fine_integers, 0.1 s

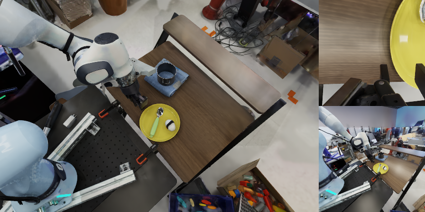R 411 61 49, 4 -29 -96, 15 -94 29, 33. Camera 245 -275 821, 27 33 -91, 77 -64 0
41085,6134,4891,28348,2181,203,3306

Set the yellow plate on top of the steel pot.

42474,6355,5323,28164,2359,408,3357
